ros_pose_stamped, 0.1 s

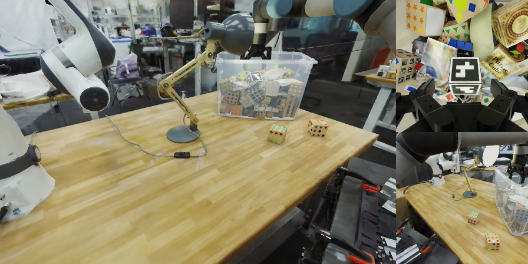R 702 -466 237, 0 1 -100, -70 -71 0, 85. Camera 368 486 431, 51 -71 -49, -82 -57 -2
pose: {position: {x: 0.7023, y: -0.4657, z: 0.2370}, orientation: {x: -0.925, y: 0.381, z: 0.001, w: 0.003}}
gripper: {position: 0.0849}

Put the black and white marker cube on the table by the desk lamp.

pose: {position: {x: 0.7019, y: -0.4654, z: 0.2362}, orientation: {x: -0.925, y: 0.380, z: 0.002, w: 0.003}}
gripper: {position: 0.0839}
